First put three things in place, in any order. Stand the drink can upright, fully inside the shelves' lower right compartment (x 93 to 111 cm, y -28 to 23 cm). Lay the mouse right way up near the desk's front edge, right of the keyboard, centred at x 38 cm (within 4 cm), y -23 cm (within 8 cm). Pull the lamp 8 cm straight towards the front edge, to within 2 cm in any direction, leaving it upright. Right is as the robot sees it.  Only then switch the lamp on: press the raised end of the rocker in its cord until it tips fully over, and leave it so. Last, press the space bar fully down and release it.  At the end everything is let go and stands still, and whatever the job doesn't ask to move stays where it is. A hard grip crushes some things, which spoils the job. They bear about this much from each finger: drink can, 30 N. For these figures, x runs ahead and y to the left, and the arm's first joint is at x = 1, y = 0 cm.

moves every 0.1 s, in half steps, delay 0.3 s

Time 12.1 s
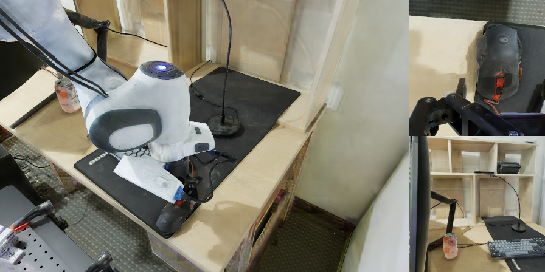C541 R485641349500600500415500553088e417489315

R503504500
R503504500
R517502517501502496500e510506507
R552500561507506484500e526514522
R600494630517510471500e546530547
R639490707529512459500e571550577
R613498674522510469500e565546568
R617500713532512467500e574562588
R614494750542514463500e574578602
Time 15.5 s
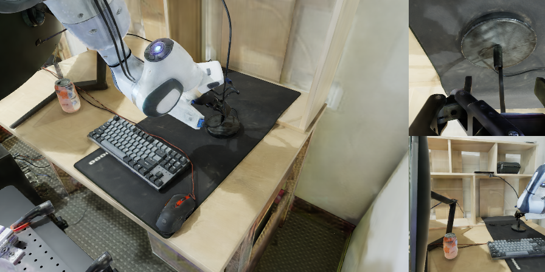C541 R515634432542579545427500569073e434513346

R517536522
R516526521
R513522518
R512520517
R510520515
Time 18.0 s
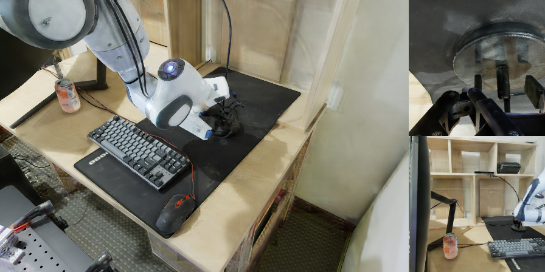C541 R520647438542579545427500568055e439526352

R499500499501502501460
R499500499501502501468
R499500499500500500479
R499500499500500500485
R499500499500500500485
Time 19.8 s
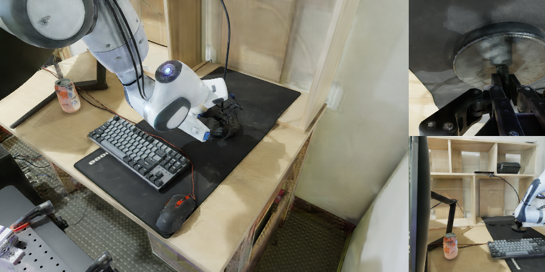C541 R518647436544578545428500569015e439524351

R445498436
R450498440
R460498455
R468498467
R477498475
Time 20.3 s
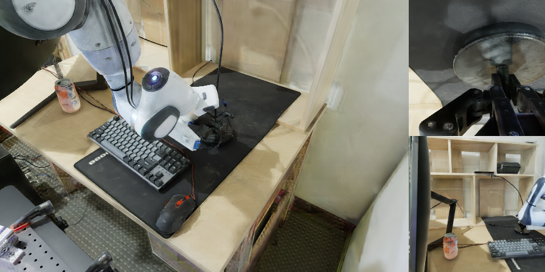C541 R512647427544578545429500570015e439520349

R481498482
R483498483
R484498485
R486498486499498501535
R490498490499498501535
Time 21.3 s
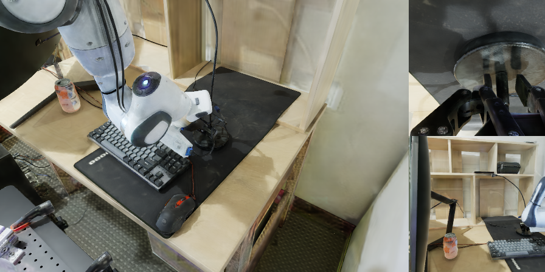C541 R507648422542579544428500569044e438517346

R506500506
R506502506
R504502504
R504502504
R504502504
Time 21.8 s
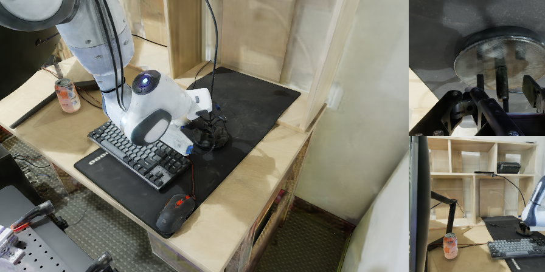C541 R508647422543579544428500569050e438516346

R504504504
R493488493500500500508
R484472482500500500508
R473456471500500500528
R463440458499500501522
R455434451499500501528
R451430447499500501518
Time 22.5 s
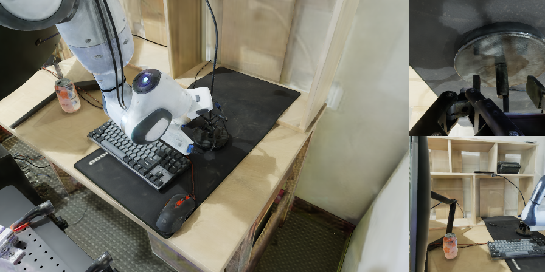C541 R508645422543578545428500569060e437515345

R458450454499500501508
R467468462
R474486472
R481496479
R484498485
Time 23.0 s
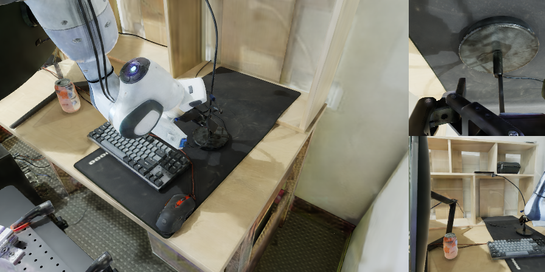C541 R504635417543578545428500569089e433507340

R487498487
R490496490
R493494493
R496494496
R499496499
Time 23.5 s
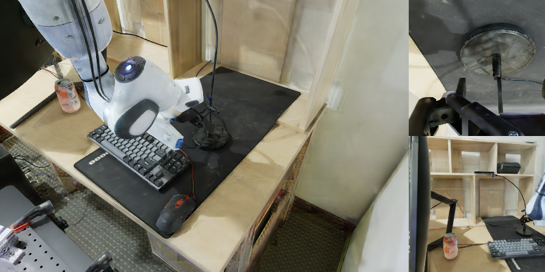C541 R502635415543579545428500569089e432505339

hold
hold
hold
hold
hold
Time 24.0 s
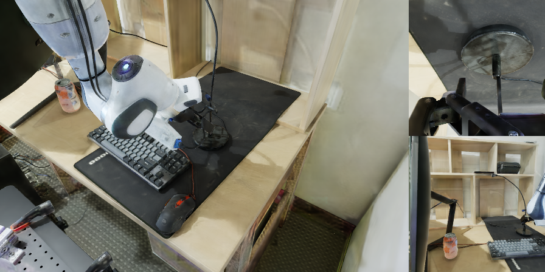C541 R501634415543579545428500569089e431504338

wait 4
R492500511e494502509
R462496539500492500500e483500517
R416490578501480499500e465496530
R362482620503468497500e443492542
R309474649504458496500e420488551
R265464659504450493500e399484553
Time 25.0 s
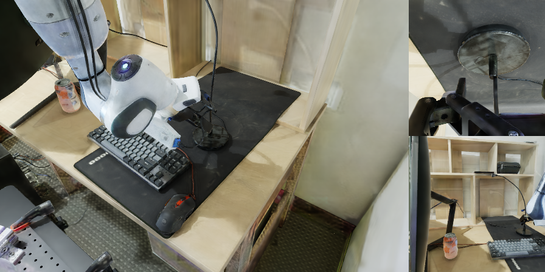C541 R497634418541579546425500567089e428504340

R325468609504464493500e419486535
R304462599504462493500e410482530
R278460588507456493500e401482521
R227454589508448491500e387480519
R289464560507462493500e410484510
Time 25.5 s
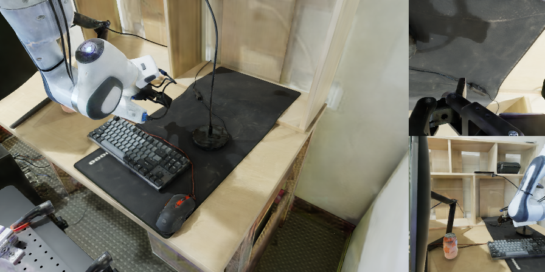C541 R458631446526577558410498543089e415503348

R276462545508460494500e410482501
R278462528508460494500e411482494
R264460517510458496500e408482489
R268460504508458497500e412484484
R308464492508466497500e426484481
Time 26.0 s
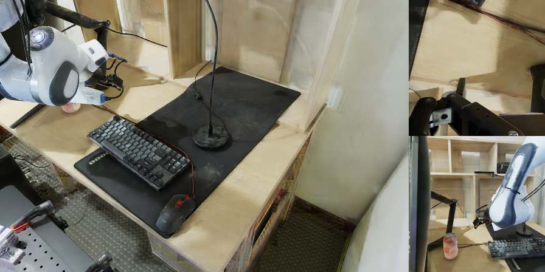C541 R411626460508575566401499513089e399501351

R377470489508478497500e450488482
R448478491506488497500e474492486
R494486494506498497500
R514488497
R513490498
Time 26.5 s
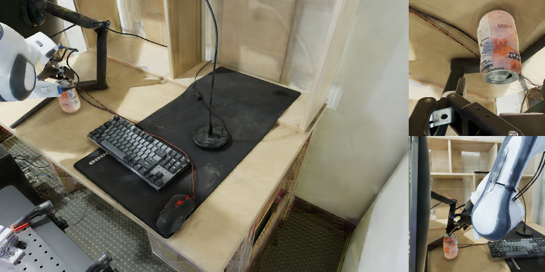C541 R374621460493573568400499491089e387499349

R504488499
R501488499
R500490497
R500494497
R500496497
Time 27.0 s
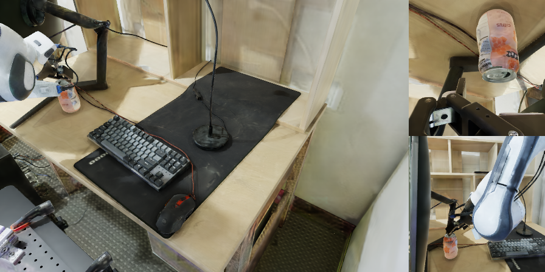C541 R375621460494573568400500491089e386499349

hold
hold
hold
hold
hold
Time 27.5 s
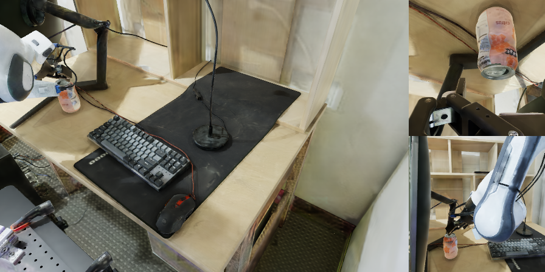C541 R375620460494572569400500491089e385499349

R499520516
R496538527
R494556541
R492564554
R491562558
R491558558
R492550554
R492542548
R494534544
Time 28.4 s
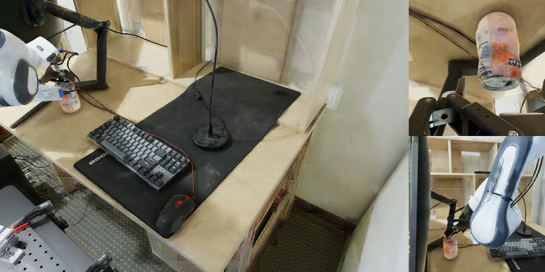C541 R375627463494573568400500491089e385503354

R494528538
R493526535
R495526534
R495528534
R495526531
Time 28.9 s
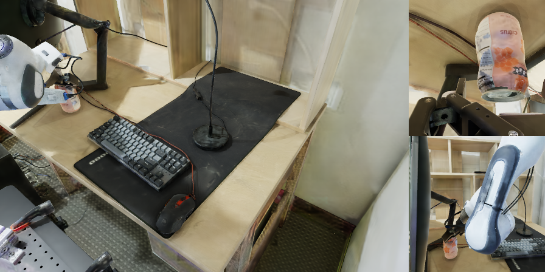C541 R374632468494573568400500491089e384508359

R495522528
R496518524
R496514521
R496512518
R496512518
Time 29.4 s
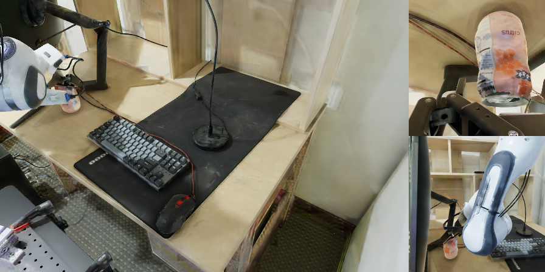C541 R374634470494573568400500491089e384510361

R497512517
R499510513
R499506507
hold
hold
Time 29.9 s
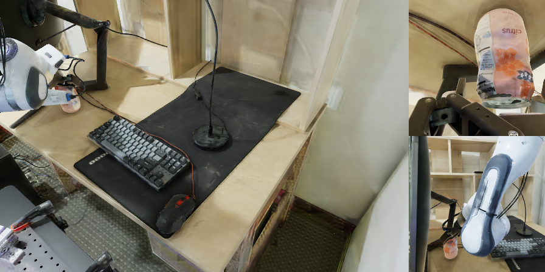C541 R374635472494572569400500491089e383512362

R500496497
R500496497
R500496497
R499496496
R499496496
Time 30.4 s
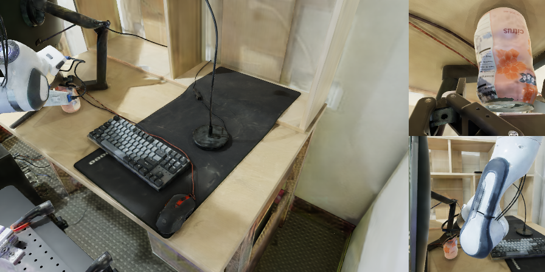C541 R374636473494572569400500491089e383513363

R499496496
R500496497
R500496497
R500496497500498500478
R501498496500498500478
R501500496499498499480
R503500494499498499491
R503502494
R503502494
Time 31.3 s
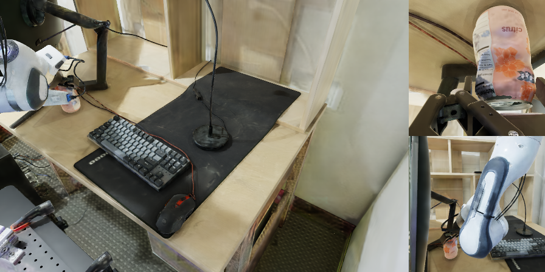C541 R373635473494572570400500491066e383513363

R503500494
R501502496
hold
hold
hold
R500484503
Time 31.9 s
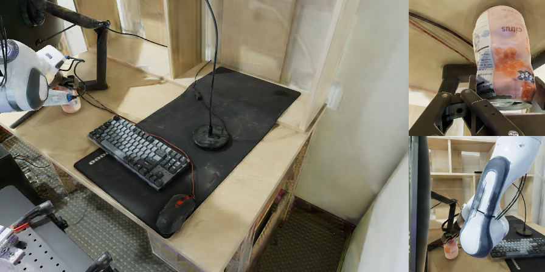C541 R374635472494572569400500491066e384512363

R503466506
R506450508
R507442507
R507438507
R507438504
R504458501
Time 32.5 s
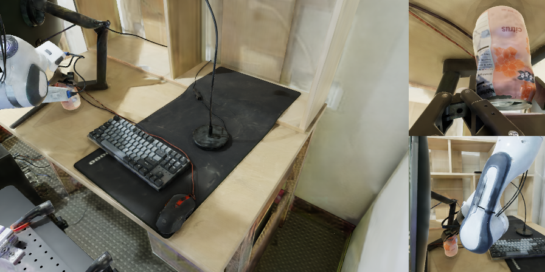C541 R374630474494571570400501490066e384510361

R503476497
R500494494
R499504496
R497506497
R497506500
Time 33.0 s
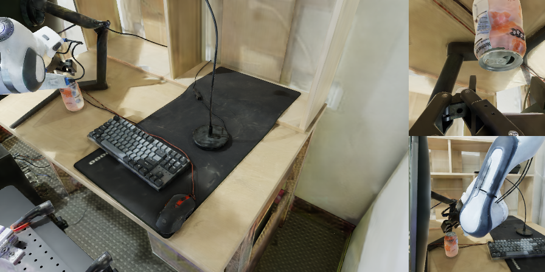C541 R375621474494571570400501490066e386505356

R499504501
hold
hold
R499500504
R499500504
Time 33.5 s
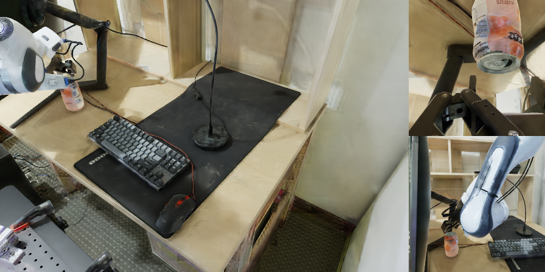C541 R375622474494572569400501490066e386504356

R499500504
R499500504
R501508504501502501522
R503518506501502501522
R504534504500502500520
R506546506500502500510
R506540508
R506538511
